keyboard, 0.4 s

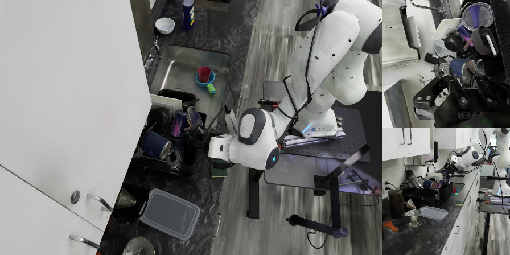R -12 901 486, -72 50 48, 38 86 -34, 36. Camera 1187, 0 86 50, 100 0 0

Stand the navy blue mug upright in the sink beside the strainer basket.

> a18 f22 s6 i3 q3 j1 x1
